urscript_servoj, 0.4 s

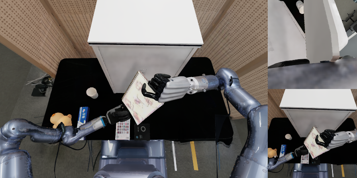R joints 63 -68 16 -48 50 -111 177, 370 -66 511, 36 76 -54, -57 64 52, 8, tips -4 102 104, -21 114 136, -21 85 84, -35 80 71, -51 87 61. L joints -53 -84 8 -96 91 61 -130, 310 -4 326, -3 -66 75, 52 -65 -55, 42, tips -16 100 116, -8 134 138, 6 84 83, 22 84 71, 39 90 64. Camera 193 -25 891, 38 0 -93, -1 -100 0
servoj([1.1078, -1.1849, 0.2797, -0.8395, 0.8678, -1.9363, 3.0965]) # right
rq_move(233) # right
set_thumb([-0.004, 0.102, 0.104]) # right
set_index([-0.021, 0.114, 0.136]) # right
set_middle([-0.021, 0.085, 0.084]) # right
set_ring([-0.035, 0.080, 0.071]) # right
set_little([-0.051, 0.087, 0.061]) # right
servoj([-0.9229, -1.4663, 0.1356, -1.6737, 1.5899, 1.0674, -2.2673]) # left
rq_move(141) # left
set_thumb([-0.016, 0.100, 0.116]) # left
set_index([-0.008, 0.134, 0.138]) # left
set_middle([0.006, 0.084, 0.083]) # left
set_ring([0.022, 0.084, 0.071]) # left
set_little([0.039, 0.090, 0.064]) # left

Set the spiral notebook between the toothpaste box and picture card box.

rq_move(255) # right
set_thumb([-0.004, 0.101, 0.104]) # right
servoj([-0.9464, -1.4390, 0.1101, -1.7452, 1.5433, 1.0424, -2.2179]) # left
rq_move(175) # left
set_thumb([-0.016, 0.102, 0.113]) # left
set_index([-0.007, 0.130, 0.137]) # left
